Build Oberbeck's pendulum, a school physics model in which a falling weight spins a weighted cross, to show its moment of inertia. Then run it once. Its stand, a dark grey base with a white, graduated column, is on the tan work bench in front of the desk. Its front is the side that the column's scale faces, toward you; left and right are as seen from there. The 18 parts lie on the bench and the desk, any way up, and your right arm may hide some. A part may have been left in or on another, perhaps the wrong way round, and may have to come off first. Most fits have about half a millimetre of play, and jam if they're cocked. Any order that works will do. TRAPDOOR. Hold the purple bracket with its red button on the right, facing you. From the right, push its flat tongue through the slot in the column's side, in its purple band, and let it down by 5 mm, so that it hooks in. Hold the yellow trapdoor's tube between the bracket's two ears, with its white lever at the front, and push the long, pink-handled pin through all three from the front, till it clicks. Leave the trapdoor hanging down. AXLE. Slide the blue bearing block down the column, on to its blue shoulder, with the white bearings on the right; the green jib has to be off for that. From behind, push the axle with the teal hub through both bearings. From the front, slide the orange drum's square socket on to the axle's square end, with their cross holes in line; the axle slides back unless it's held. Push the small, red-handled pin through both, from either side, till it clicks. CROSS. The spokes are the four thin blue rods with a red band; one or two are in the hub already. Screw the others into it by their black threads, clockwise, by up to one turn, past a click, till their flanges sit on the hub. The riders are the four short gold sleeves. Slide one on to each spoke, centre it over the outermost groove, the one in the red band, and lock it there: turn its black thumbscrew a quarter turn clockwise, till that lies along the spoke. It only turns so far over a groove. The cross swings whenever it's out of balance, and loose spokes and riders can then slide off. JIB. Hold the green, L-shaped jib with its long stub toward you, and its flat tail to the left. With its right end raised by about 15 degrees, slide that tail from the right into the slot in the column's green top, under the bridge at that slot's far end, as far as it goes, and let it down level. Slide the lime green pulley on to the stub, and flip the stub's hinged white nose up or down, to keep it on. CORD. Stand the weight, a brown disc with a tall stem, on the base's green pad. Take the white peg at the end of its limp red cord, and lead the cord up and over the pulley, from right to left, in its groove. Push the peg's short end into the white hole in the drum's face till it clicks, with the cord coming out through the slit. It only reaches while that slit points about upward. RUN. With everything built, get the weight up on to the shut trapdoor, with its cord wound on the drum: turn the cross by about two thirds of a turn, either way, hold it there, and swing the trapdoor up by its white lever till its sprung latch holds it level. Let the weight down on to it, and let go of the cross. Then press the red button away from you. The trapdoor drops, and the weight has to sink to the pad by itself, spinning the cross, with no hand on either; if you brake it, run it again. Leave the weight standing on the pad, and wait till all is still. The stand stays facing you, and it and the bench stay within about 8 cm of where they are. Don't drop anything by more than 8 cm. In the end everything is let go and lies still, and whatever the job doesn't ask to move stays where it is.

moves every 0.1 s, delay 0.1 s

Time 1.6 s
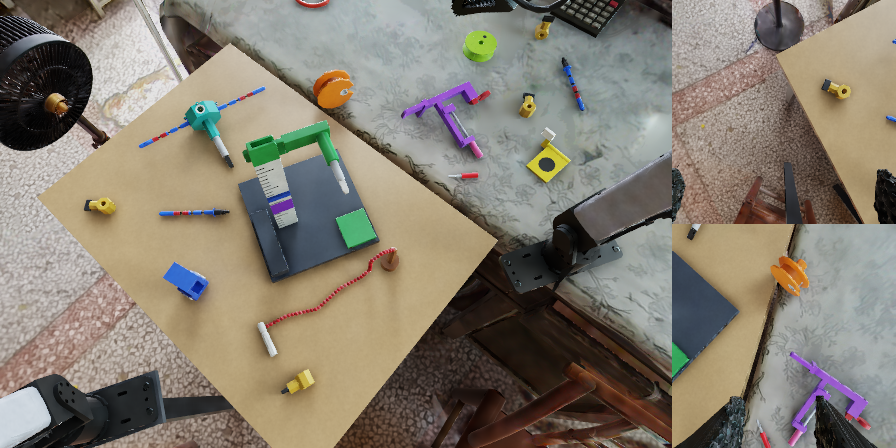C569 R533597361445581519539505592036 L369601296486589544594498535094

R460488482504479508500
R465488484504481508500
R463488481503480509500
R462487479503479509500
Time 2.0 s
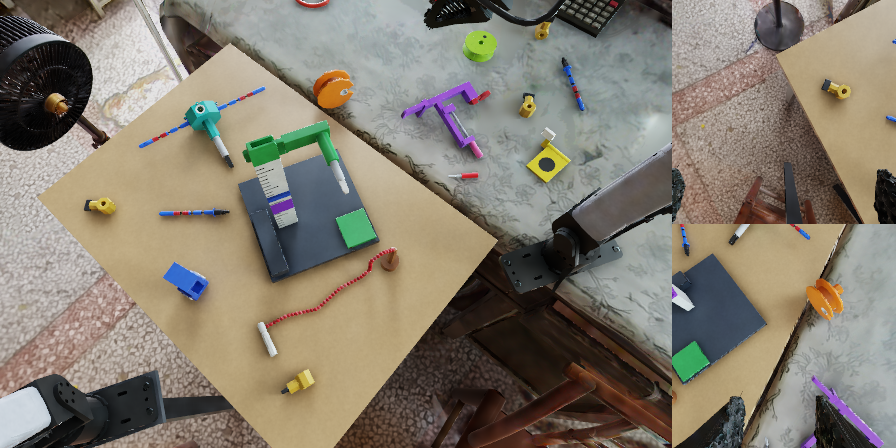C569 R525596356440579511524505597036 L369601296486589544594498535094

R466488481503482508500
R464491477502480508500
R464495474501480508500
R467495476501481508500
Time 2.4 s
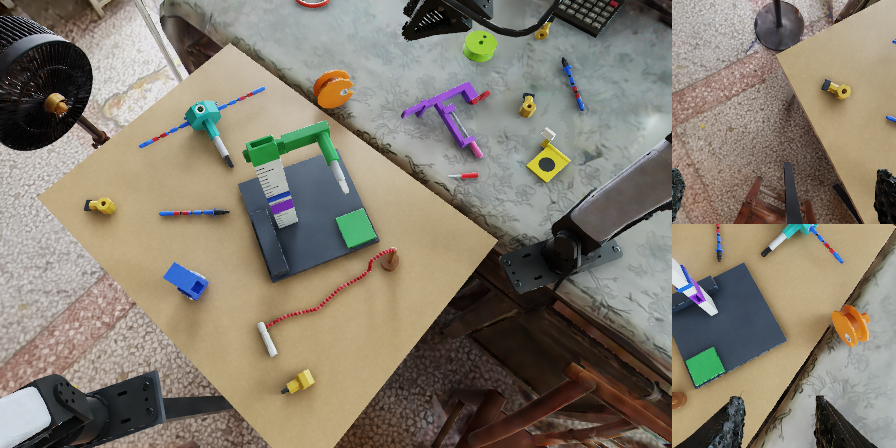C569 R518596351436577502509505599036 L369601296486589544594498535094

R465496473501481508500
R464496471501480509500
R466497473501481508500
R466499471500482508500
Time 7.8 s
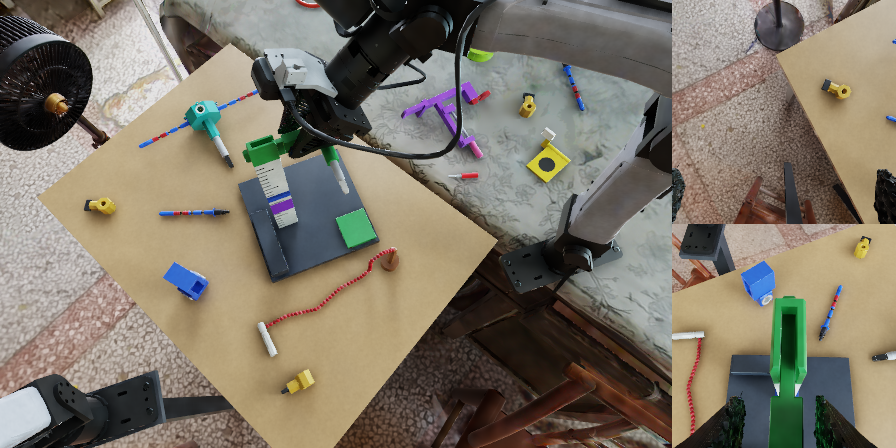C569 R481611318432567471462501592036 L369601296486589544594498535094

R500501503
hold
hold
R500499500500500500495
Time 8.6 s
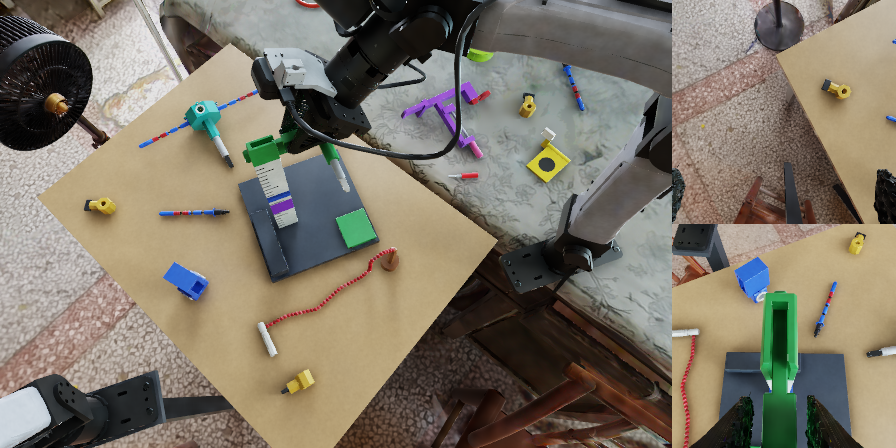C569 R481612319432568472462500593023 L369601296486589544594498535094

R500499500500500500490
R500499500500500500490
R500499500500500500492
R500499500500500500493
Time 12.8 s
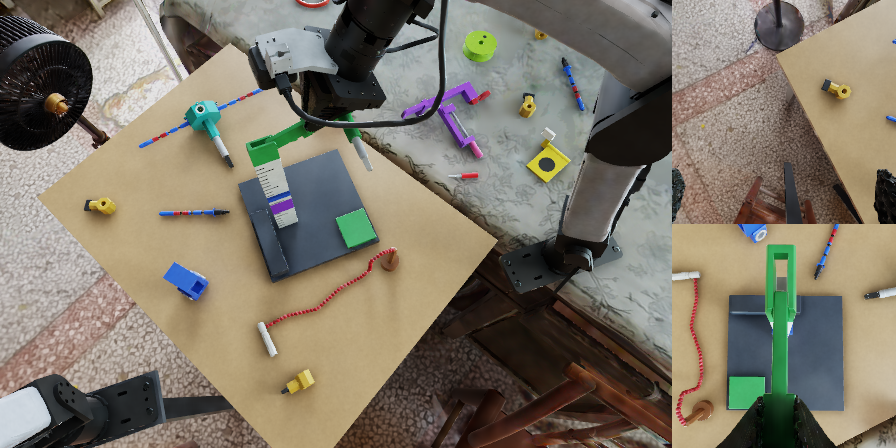C569 R488606322452586481463500593013 L369601296486589544594498535094

R496504497
R496503498
R496502499
R496502499
R496502499
R496502499
R496502499
R496502500
R496502500
R497502499
R497502499
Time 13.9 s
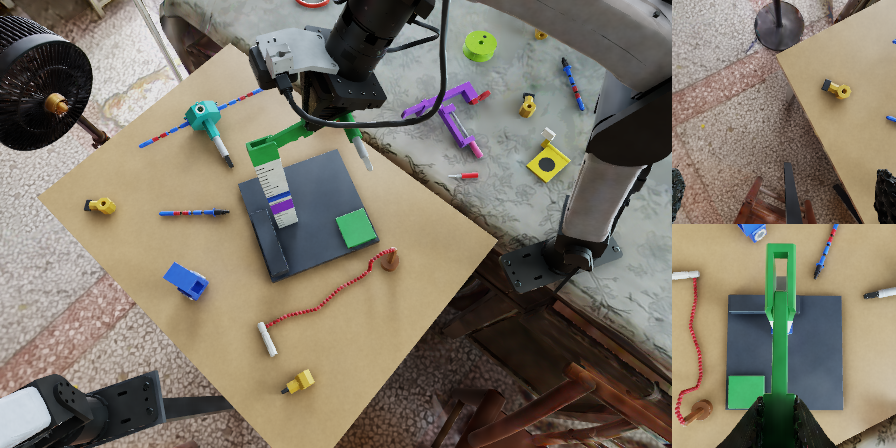C569 R488606322452586481463500593013 L369601296486589544594498535094

R498502500
R499502500
R499502500
hold
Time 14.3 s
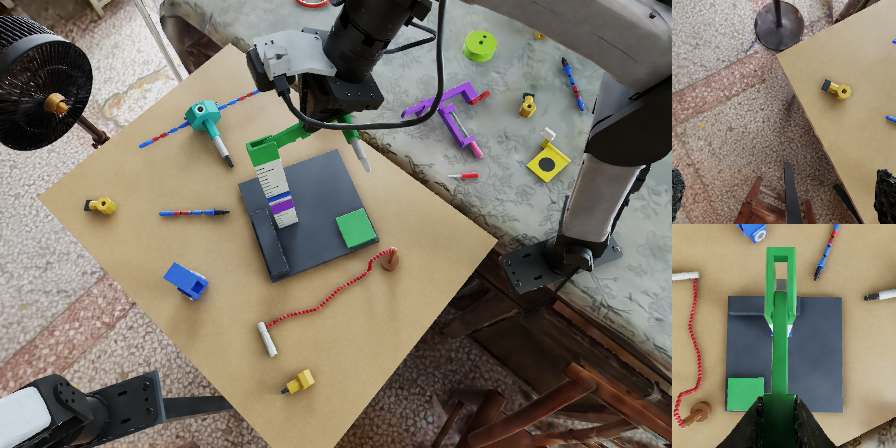C569 R487607322453586481463500593013 L369601296486589544594498535094

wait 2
R512499500499498498500
R524497499498497497500
R529494513498497500500
R532489523498497502500
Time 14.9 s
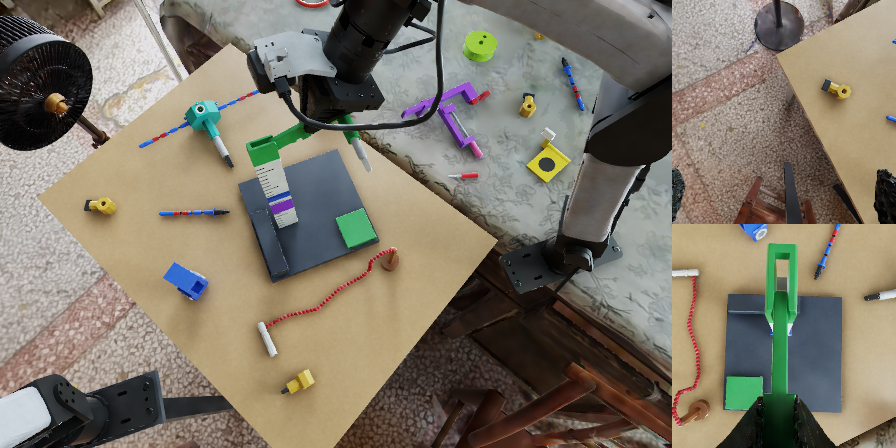C569 R488608322454586479460501592013 L369601296486589544594498535094

R530484523499499504500
R523486531500501506500
R516489529499500507500
R512492531498499508500
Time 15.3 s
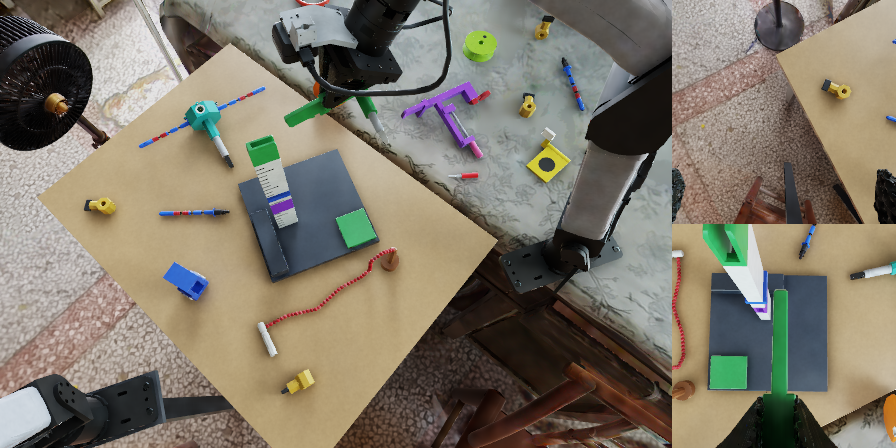C569 R494608334452585480462500593013 L369601296486589544594498535094

R509492521498499507500
R505498524497499506500
R501504528497499506500
R499509536496500507500
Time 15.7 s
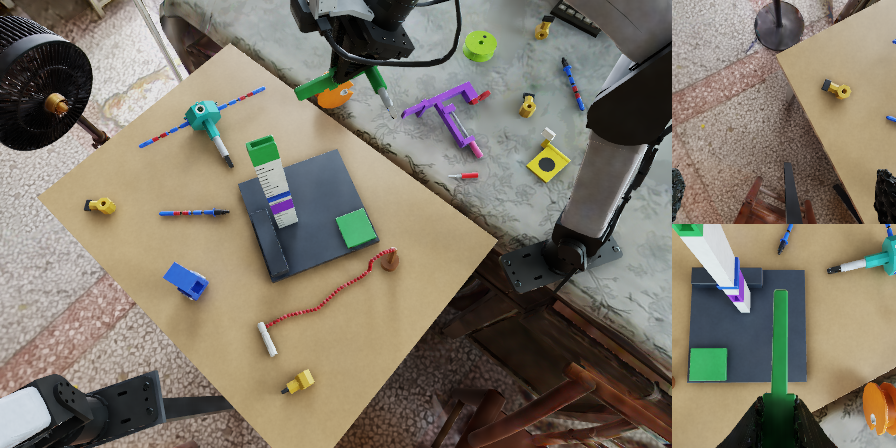C569 R496609343448583480463500593013 L369601296486589544594498535094

R499503530497500507500
R500501529498500508500
R500499529499500509500
R500501535499500510500
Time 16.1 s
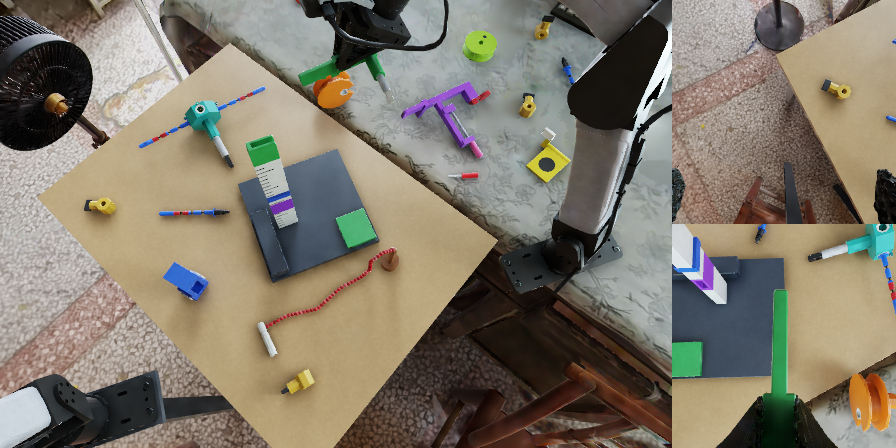C569 R497614354446581479466501594013 L369601296486589544594498535094

R500499528499501508500
R501501530499501508500
R502500530499500509500
R503502536499500510500
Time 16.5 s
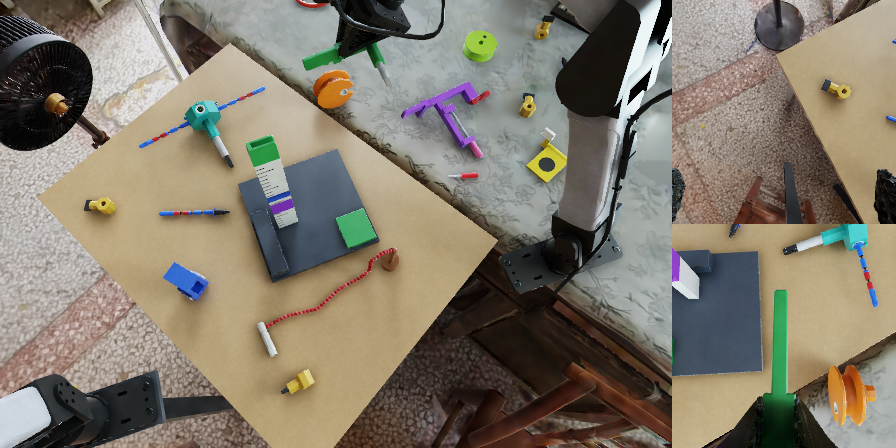C569 R497618364442579480468501595013 L369601296486589544594498535094

R504500528499501508500
R505501528500501508500
R506501528500500509500
R507505534500501510500
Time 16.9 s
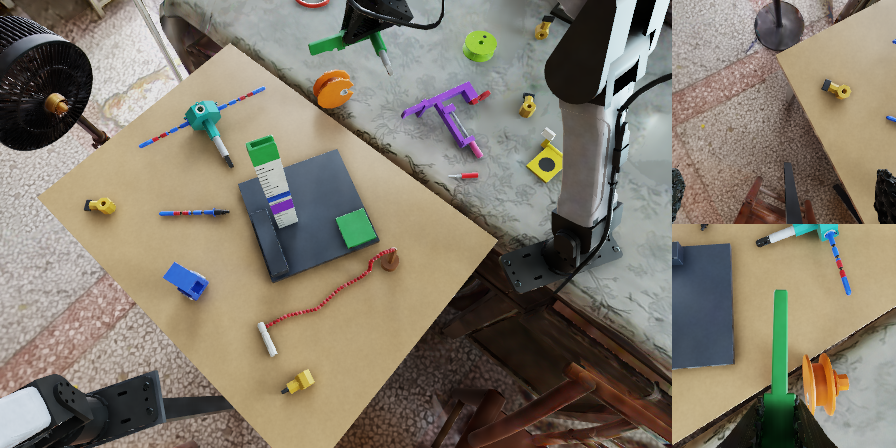C569 R499622374438576482471499596013 L369601296486589544594498535094

R506504528499501508500
R509504529500501508500
R509502529500501509500
R511504534501501510500
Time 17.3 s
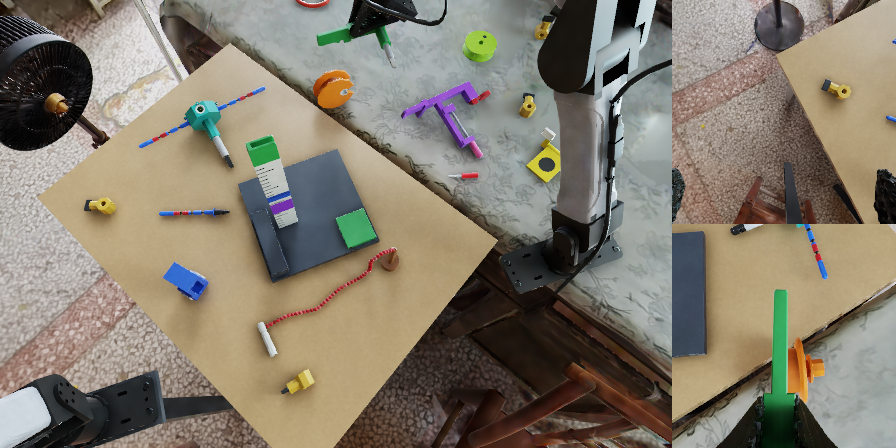C569 R502628384435574483473499596013 L369601296486589544594498535094

R508501526500501509500
R511503526500501509500
R512503526501501509500
R515507532501501510500
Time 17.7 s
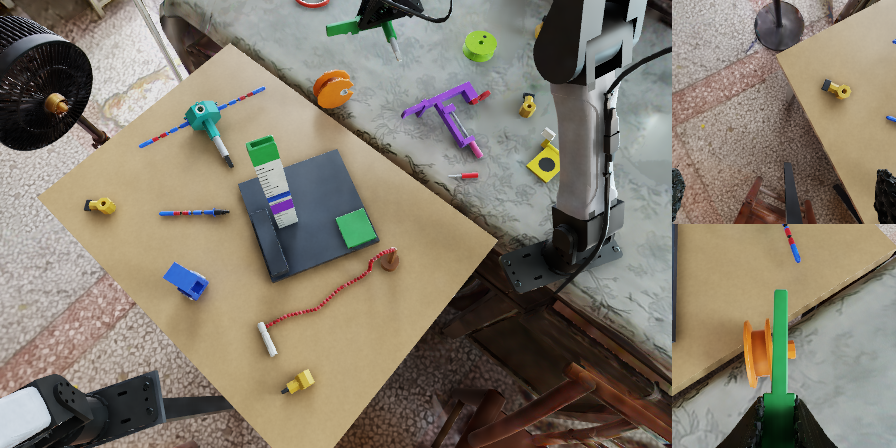C569 R506633393431571485476497597013 L369601296486589544594498535094

R512504525501501509500
R514508524500501508500
R514509521500501508500
R518516523498501509500
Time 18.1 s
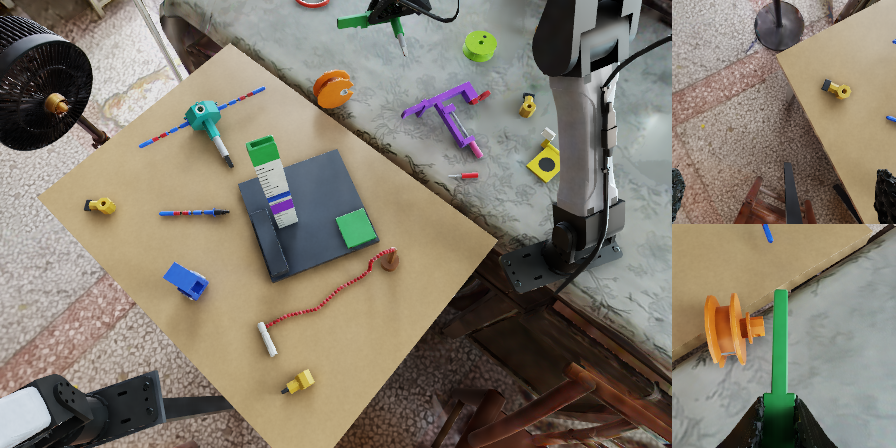C569 R510638401428569488479495598013 L369601296486589544594498535094

R515515518498501508500
R519516520498502508500
R520515521500502508500
R521519522500502509500
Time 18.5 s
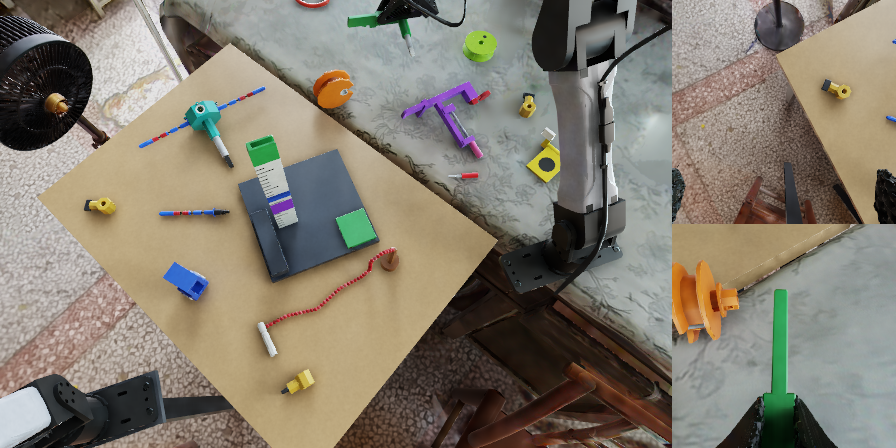C569 R516645409425565491482493598013 L369601296486589544594498535094

R525526523499503508500
R527529521499503508500
R526527519499503508500
R517516511499501507500
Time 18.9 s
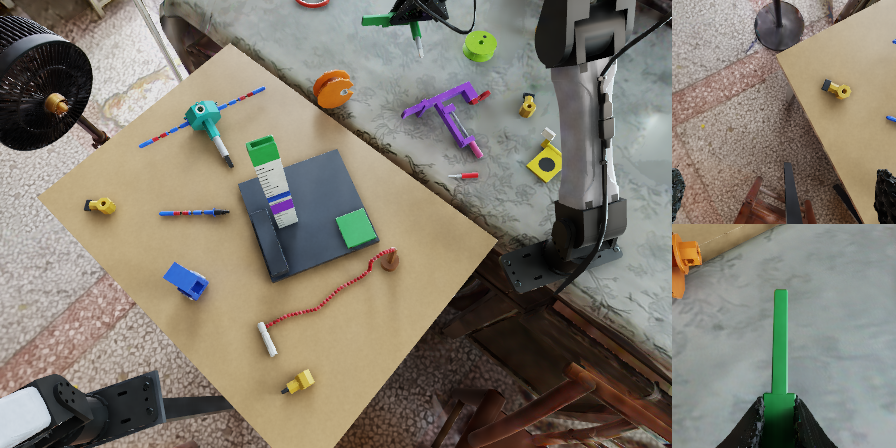C569 R524654417422563496487491599013 L369601296486589544594498535094

R511515506499500506500
R507515501498500506500
R507518499497500505500
R506519498496500505500
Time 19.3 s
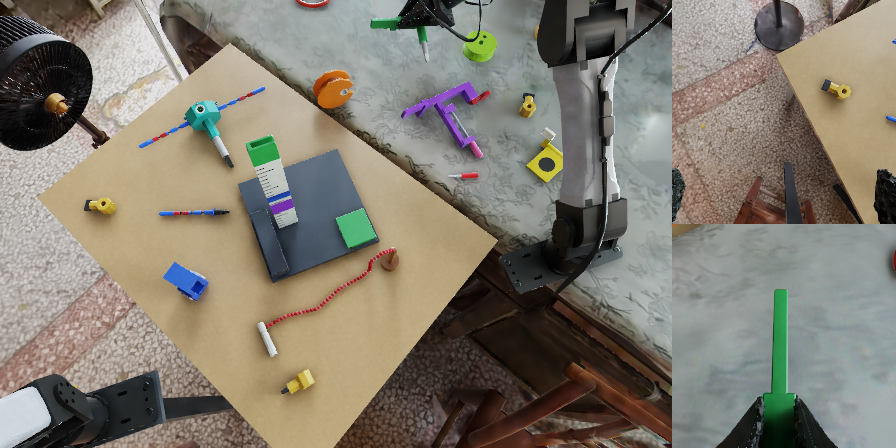C569 R527660419421561497488489599013 L369601296486589544594498535094

R507516499497501504500
R507511499497501505500
R506508498497501504500
R505506499497501504500
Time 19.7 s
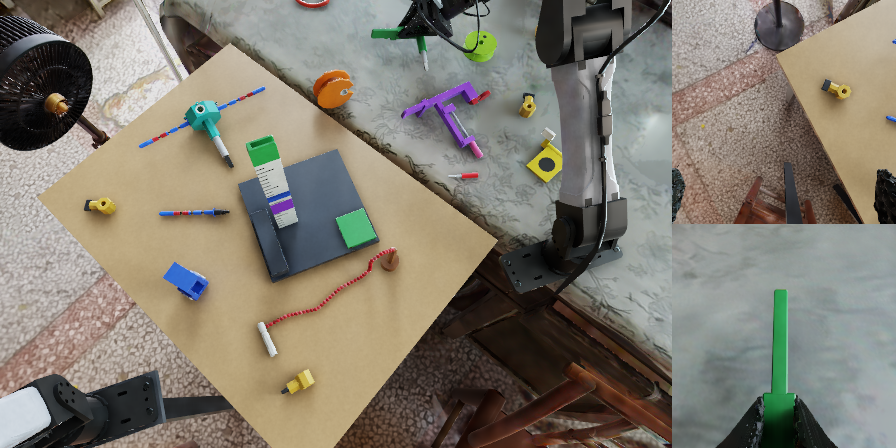C569 R528664419421561498488489599013 L369601296486589544594498535094

R505508497496500504500
R505510496496500504500
R505511495495500504500
R505507495495501504500
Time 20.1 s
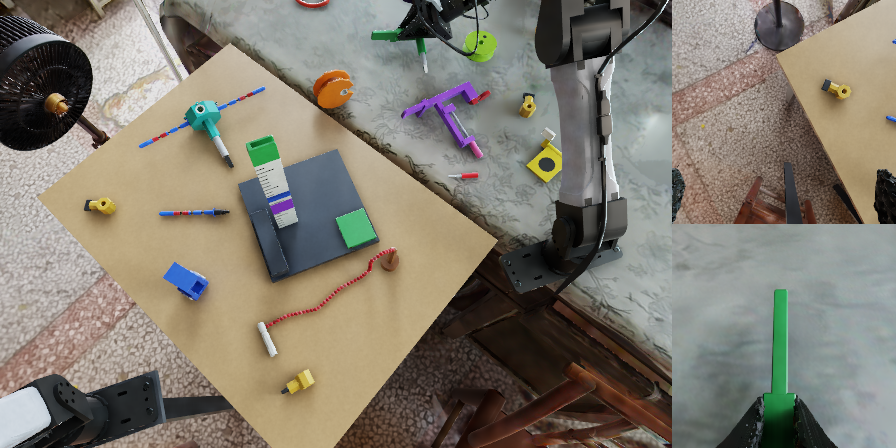C569 R528667420421561498488488599013 L369601296486589544594498535094

R505503496496501504500
R505501496496501504500
R504499497496501504500
R504497497496501504500
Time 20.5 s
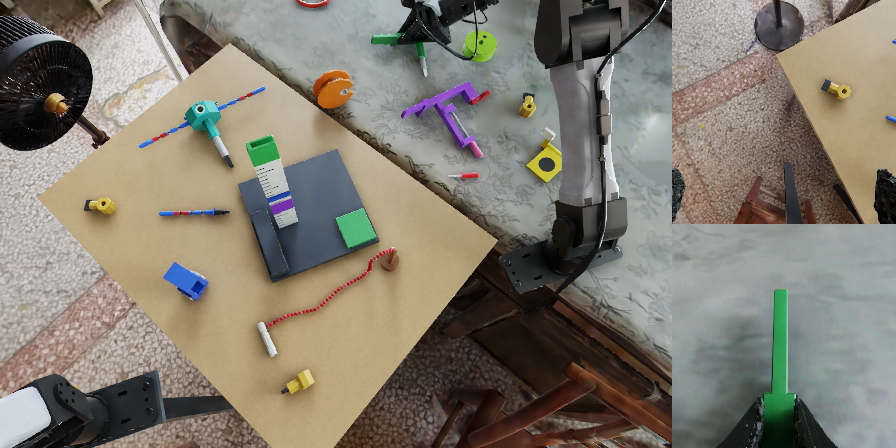C569 R528669420421561498488488599013 L369601296486589544594498535094

R504497496495501504500
R504498496495501503500
R503499496496500502500
R501501496497500501500
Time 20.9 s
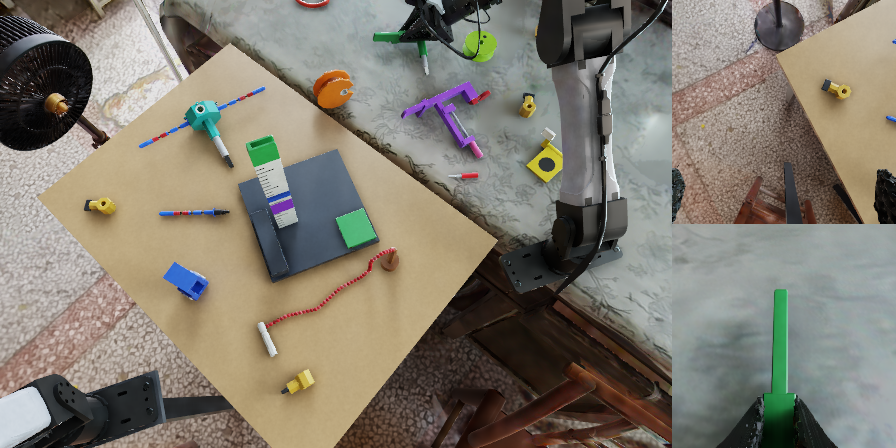C569 R529668420419559498489488599013 L369601296486589544594498535094

R499502495497500500500
R499502496
R500502497
R500502497
